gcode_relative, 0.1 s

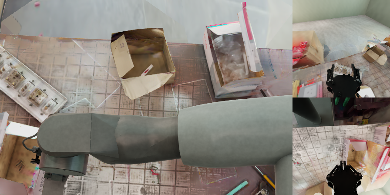R 278 174 86, 4 26 -97, 7 96 26, 4. L 471 333 212, 80 -23 -56, -26 -96 2, 70. Camera 149 -22 949, 31 3 -95, 9 -100 0

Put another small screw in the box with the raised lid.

T1 G91 G1 X-0.9 Y14.2 Z2.5 A2.2 B-0.3 C-0.7 S0.0
